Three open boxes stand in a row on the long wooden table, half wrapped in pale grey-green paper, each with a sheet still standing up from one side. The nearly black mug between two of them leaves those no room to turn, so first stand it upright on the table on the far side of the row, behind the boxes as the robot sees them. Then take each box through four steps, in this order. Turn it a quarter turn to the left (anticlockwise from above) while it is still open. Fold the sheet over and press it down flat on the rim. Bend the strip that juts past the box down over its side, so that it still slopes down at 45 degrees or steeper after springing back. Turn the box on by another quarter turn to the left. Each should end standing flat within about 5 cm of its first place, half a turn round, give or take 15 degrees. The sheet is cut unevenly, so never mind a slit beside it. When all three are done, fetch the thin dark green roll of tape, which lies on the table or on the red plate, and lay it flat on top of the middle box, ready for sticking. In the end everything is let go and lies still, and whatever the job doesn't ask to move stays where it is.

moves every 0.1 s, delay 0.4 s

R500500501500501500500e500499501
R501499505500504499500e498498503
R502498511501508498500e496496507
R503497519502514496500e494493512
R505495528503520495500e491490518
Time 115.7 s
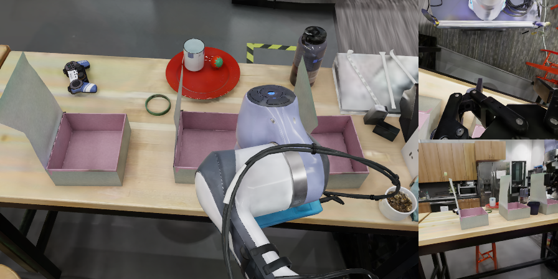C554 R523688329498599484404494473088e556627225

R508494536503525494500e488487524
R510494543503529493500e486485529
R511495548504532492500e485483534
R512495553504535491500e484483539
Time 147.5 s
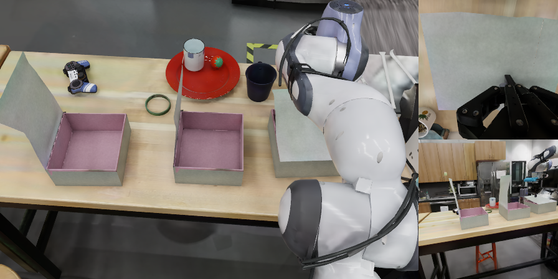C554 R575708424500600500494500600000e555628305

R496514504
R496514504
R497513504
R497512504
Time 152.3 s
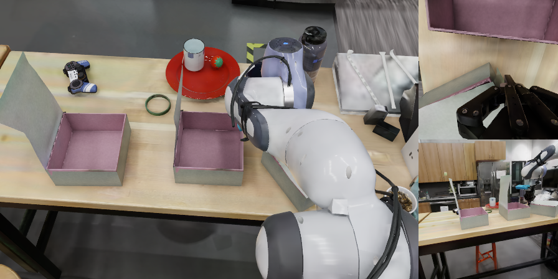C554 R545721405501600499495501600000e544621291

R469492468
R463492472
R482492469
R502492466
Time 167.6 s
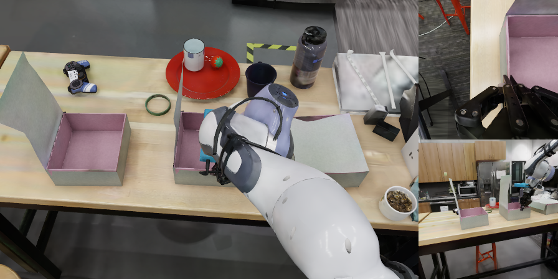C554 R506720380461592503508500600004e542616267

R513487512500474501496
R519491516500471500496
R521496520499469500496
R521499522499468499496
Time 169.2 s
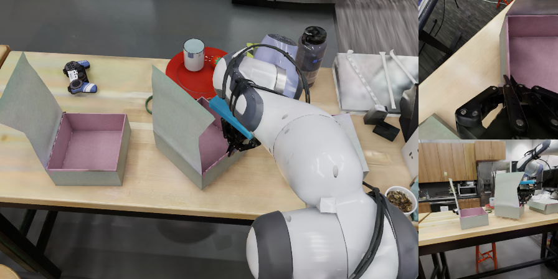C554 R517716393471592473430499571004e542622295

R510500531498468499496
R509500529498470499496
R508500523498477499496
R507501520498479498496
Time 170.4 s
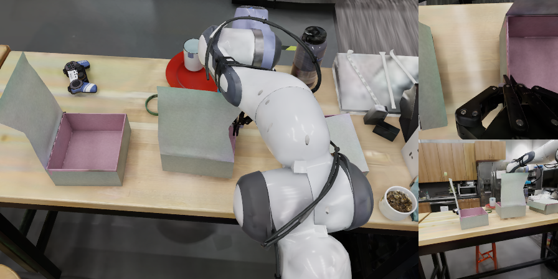C554 R522717411493592462401498512004e539638319

R506503501499495497496
R505501501499495498496
R505501501499495498496
R505501501499496498496
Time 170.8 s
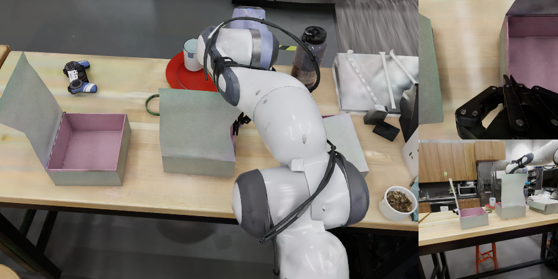C554 R522719412494592461400498509004e539639321

R505501501499496498496
R504500501499496498496
R503500501499497498496
R502499501
hold
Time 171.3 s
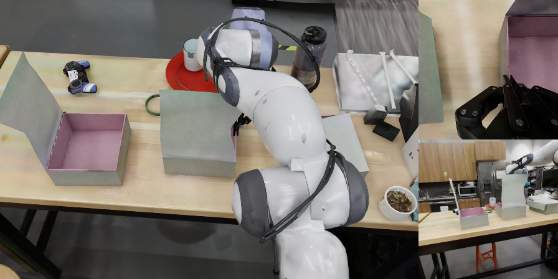C554 R522719412495592461400498508004e539640322

R502499500
hold
hold
hold
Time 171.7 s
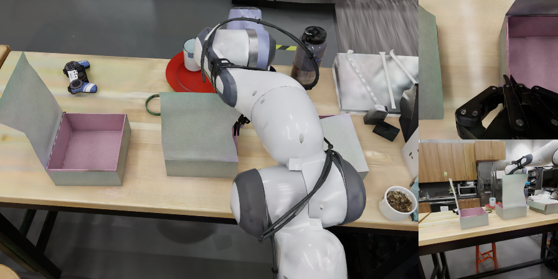C554 R523719412498592460400500505004e538641322

hold
hold
R499500499500501500520
R499500499500501500520
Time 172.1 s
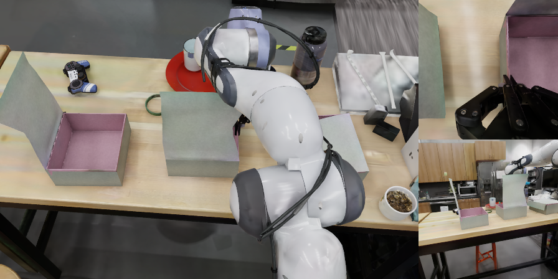C554 R524719412498592460400500505004e538641323

R500500499500501500519
R500500499500501500510
hold
hold
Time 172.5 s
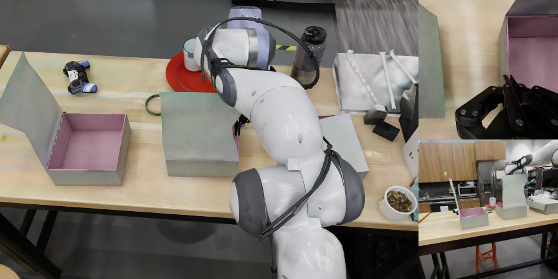C554 R523719412498592460400500505009e538641323

hold
hold
hold
hold
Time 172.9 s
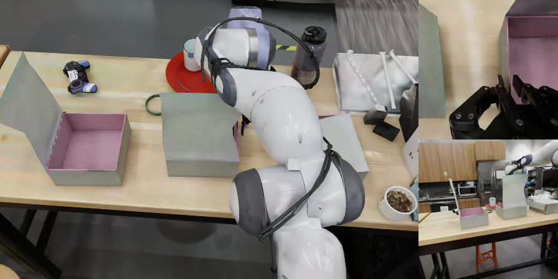C554 R524719412498592460400500505024e538641322

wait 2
R499478499501500500500
R498455499502500500500
R497435499505500500476
R495425499508500500476
R492423498510500501478
R491425497510500500488
R489428495510500500500
R487431494510500500500
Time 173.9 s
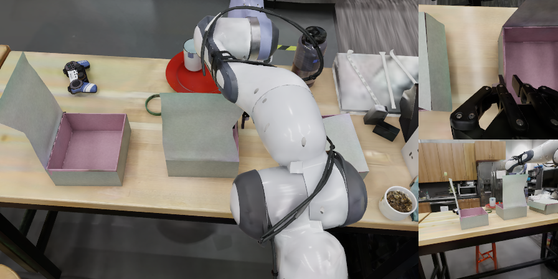C554 R524711412498592461400500505022e538639321

R486433492510500500500
R485433490509500500500
R483435485509500500500
R481437481509500500500
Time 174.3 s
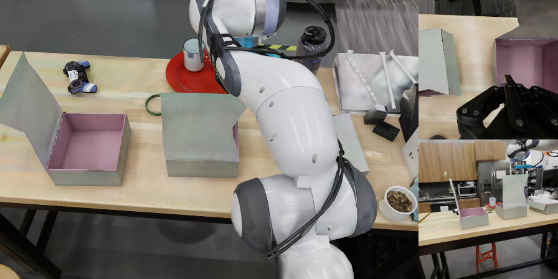C554 R522687411498596471400499505000e538634314

R478444472509500499500
R475450463509500498500
R475468458507500498500
R478486455505500497500
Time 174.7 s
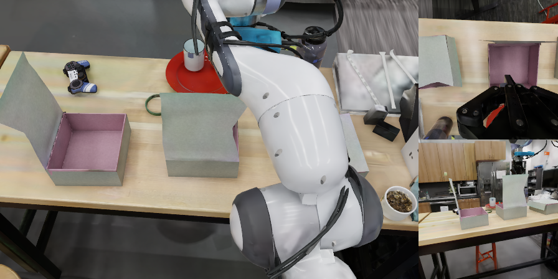C554 R517663406497598483400498504000e537629307

R481501456505501497500
R483517462505501497500
R484529465505501496500
R486540472505500496500
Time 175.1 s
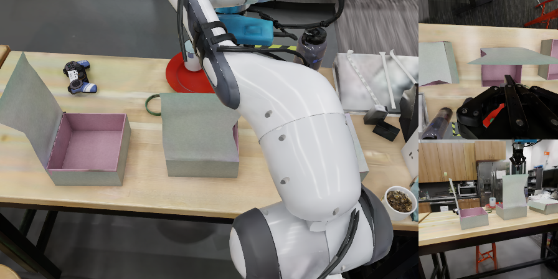C554 R509648398497599491400497504000e536624299

R488547478505500497500
R492550492506500497500
R495550504506501497500
R499539521505501498500
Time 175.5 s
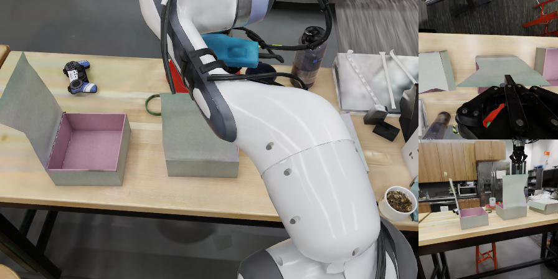C554 R502648384497600494400498505000e538619283

R501527535504500498500
R502521545504500498500
R502519552503499498500
R502519556502499498500
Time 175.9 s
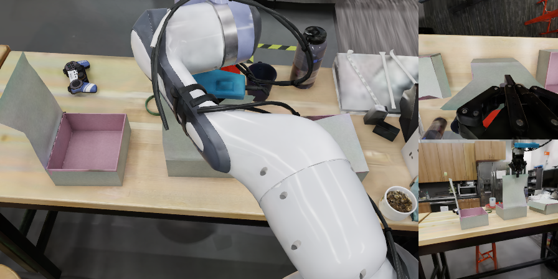C554 R498662382498600496400498505000e539617275

R501522557
R501525557502498499500
R501528556502497499500
R501531553502497499500
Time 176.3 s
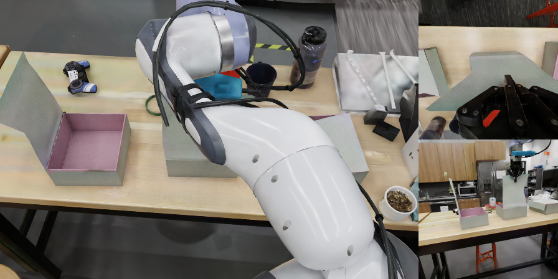C554 R499669390499600498400499507000e538618279

R501533550502496499500
R501534548502496499500
R502537545502496499500
R502539542502496499500
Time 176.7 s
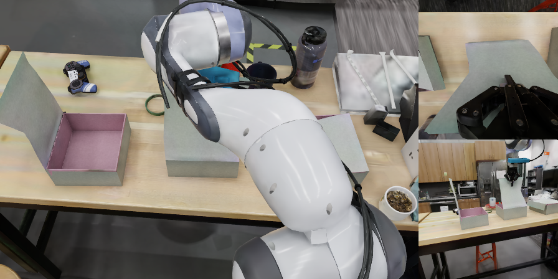C554 R499676401499600498400499508000e536620289

R502540539502496499500
R502542536502496499500
R502541533502496499500
R502538529502496499500
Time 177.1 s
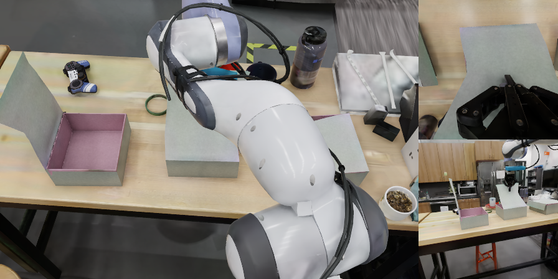C554 R499688413499600498400499508000e535625299

R502532525503497499500
R502527521503497499500
R502522516503496499500
R502520513502496499500
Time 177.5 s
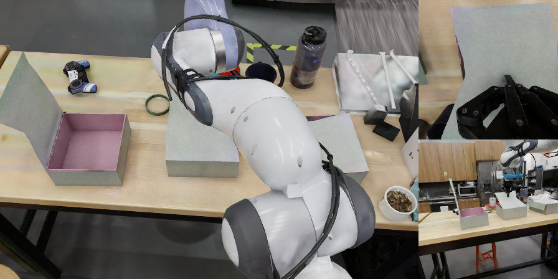C554 R499700420499600497400499508000e534628306

R503517511502496499500
R503516510502496499500
R503515510502496499500
R503514510502496499500
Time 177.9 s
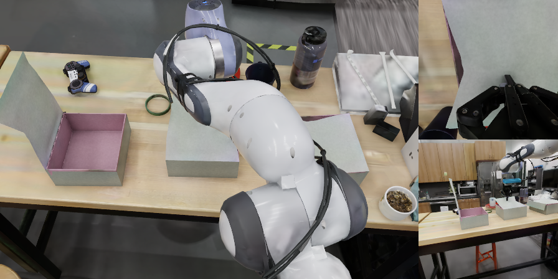C554 R499708424499600498400499508000e533631309

R503514510502496498500
R503513509503496498500
R503511509503496499500
R502508508502497499500
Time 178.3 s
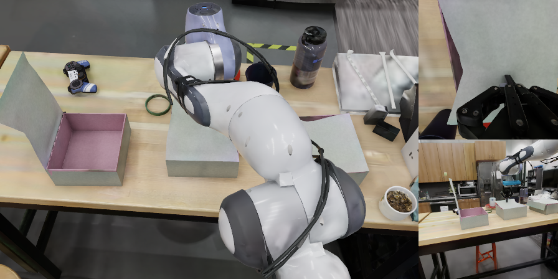C554 R499712424499600498400499508000e533631311

R502505507502497499500
R502505507502497499500
R502505507502497499500
R502505507502497499500
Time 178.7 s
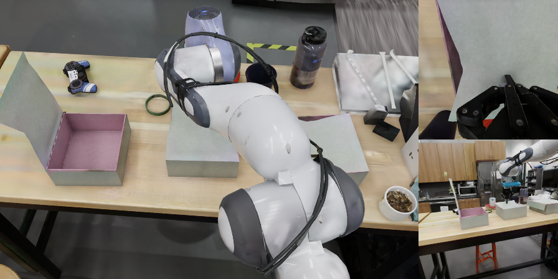C554 R499714425499600498400499508000e533632311

R502505506502497499500
R501505505
R501505503
R500505502
R500505502
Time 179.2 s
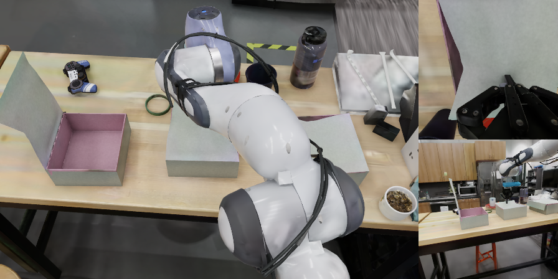C554 R500714426500600499400500507000e533632311

R500505502
R500505502
R500505502
R500505502
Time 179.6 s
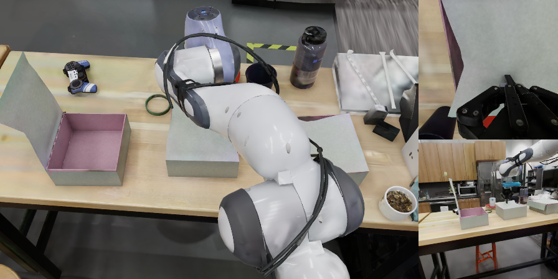C554 R500714426500600500400500505000e533632311

R500505502
R500505502
R500505502
R500497513
R501488524
R501488537
R500489545
R498499539
R497509531
R496516516
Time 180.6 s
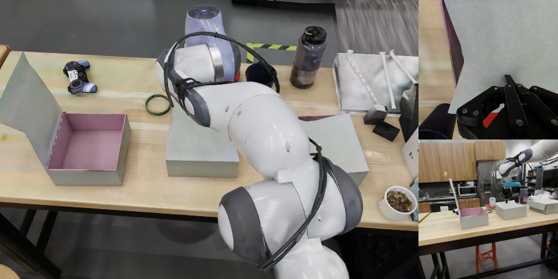C554 R500714428500600501400500505000e533633312

R496519504
R496518495
R496516491
R482505491
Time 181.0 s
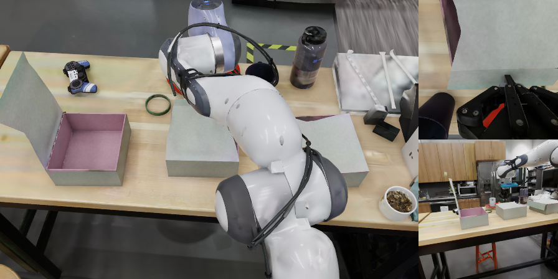C554 R501717440500600502400500505000e532642322

R468493493
R468486494
R463476497
R461469500
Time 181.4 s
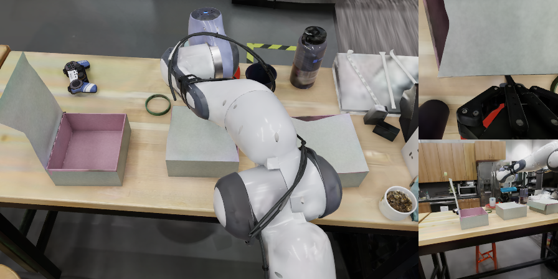C554 R501726441500600500400500505000e531645325

R460472490499503499500
R459479479498503499500
R466486475498503499500
R471488466498504499500
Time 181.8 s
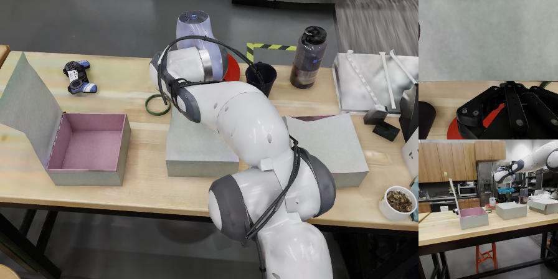C554 R492725440500600501400500502000e528645325

R476488458498504499500
R481487457499504499500
R482485451499503499500
R484485447500503499500
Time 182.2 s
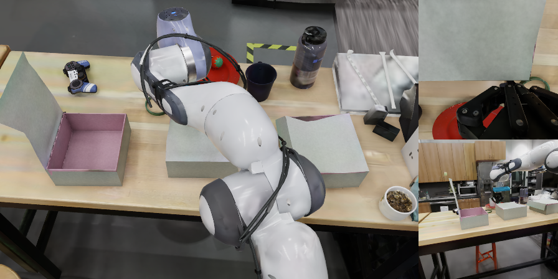C554 R482722438499600501400499502000e525646325

R487485449500504499500
R489486446500504499500
R491486443500504499500
R494487448500504499500
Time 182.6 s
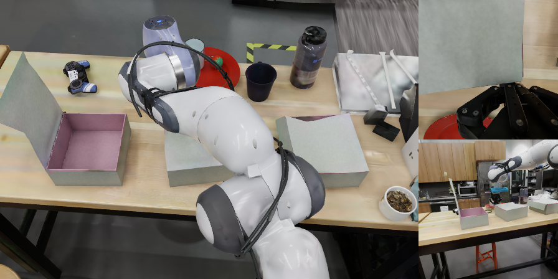C554 R474723430499600500400499502000e524642321

R496487445500504499500
R497487443500504500500
R499487447500504500500
R489487455500504500500
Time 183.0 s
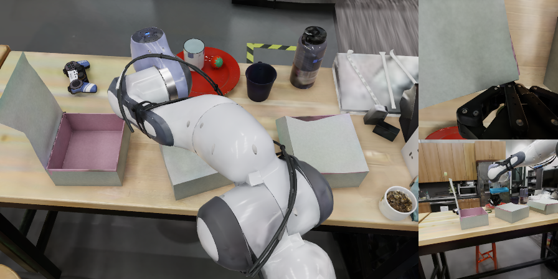C554 R468722416500600500400500502000e524634312

R479487463500505501500
R469488469500505501500
R464489473500505501500
R482490467500504501500
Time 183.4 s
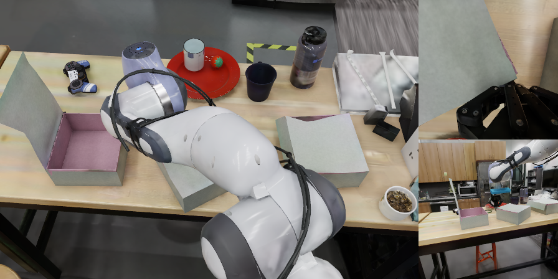C554 R466722404501600500400501501000e525629304

R502490462500504501500
R519489458500504500500
R528487453500505501500
R530485449500505501500
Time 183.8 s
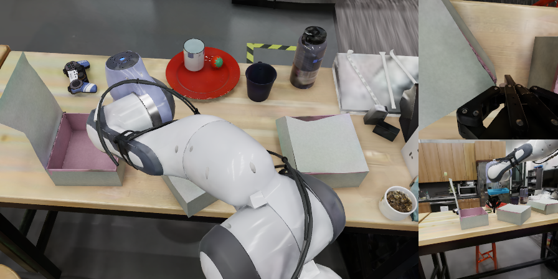C554 R459722397501600500400501502000e525627301

R531485447501505502500
R532486447501504502500
R532487447501504502500
R530487450500503502500
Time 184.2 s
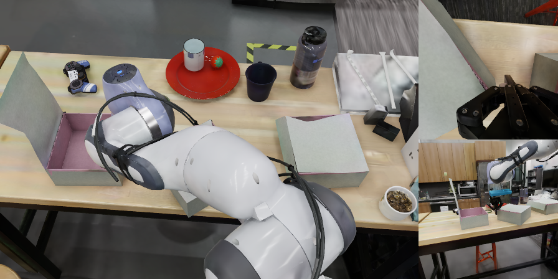C554 R459723389502600499400502501000e526624295

R523487461500503503500
R519488467500502503500
R516489471500502503500
R514489474500502503500
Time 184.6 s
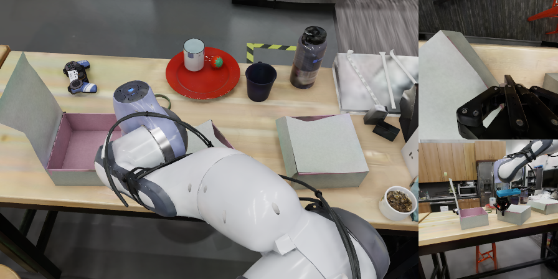C554 R468722374503600500400503503000e532619281

R512489477500502503500
R510489480500502504500
R508489482500502504500
R507489484500502504500
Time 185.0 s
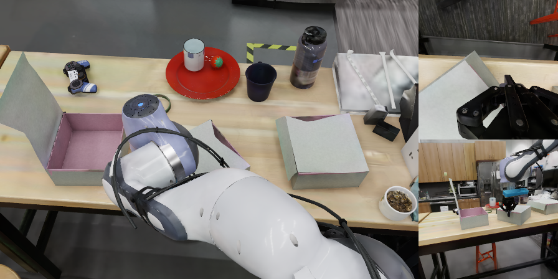C554 R474722366503600500400503503000e536617273

R506488485500502503500
R506488486500502503500
R505488487500501503500
R503489489499501504500
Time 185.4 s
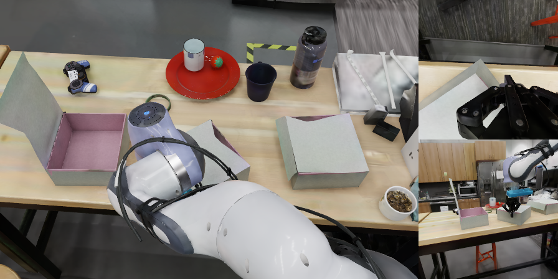C554 R477722361503600500400503504000e538617267

R501489491499502504500
R500489493499502504500
R499489494499502504500
R498489495499502503500
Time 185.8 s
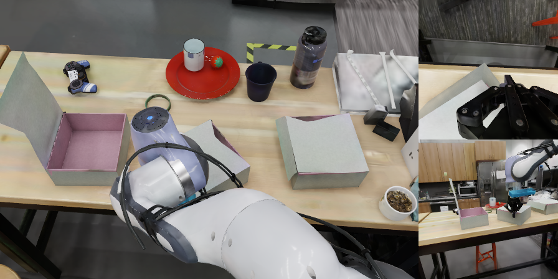C554 R479722359503600501400503504000e539616264

R498489495500502503500
R499490495
R500493495
R500496495
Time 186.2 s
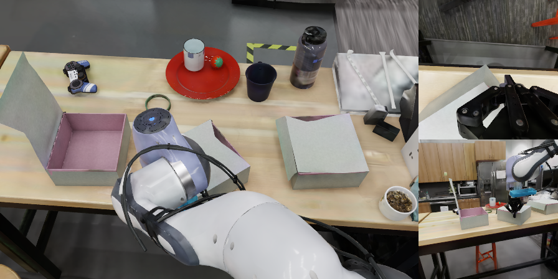C554 R479722358503600500400503504000e540616263

R500499496
R500501497
hold
hold
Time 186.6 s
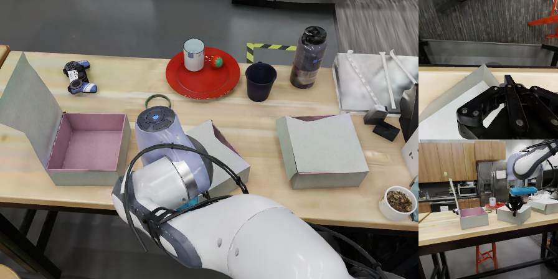C554 R479719358500600501400500506000e541616261

hold
hold
hold
hold
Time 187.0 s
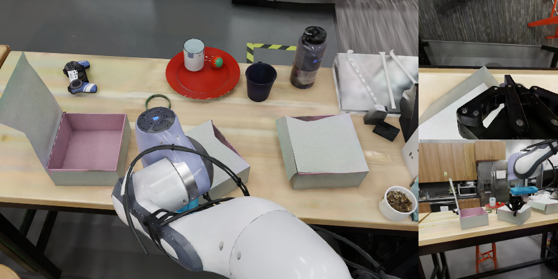C554 R479719357500600501400500505000e541616260

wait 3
R495500504
R491500506
R507500506
R523500504
R531499503
R542499501
R549497499
R547497498
